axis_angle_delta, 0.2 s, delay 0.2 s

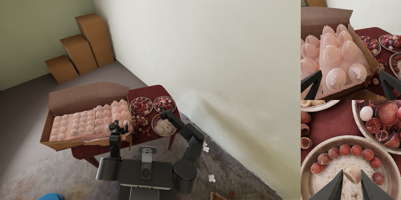R 576 -115 87, 35 22 -91, 54 -84 0, 30. L 364 247 284, 93 2 -36, 3 -100 1, 99. Camera -110 -20 1204, 63 4 -78, 7 -100 1

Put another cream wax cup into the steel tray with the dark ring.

right position: -2.9 -3.6 -0.8; rotation: 0.33 0.74 0.58 1.9; gripper: 2.5
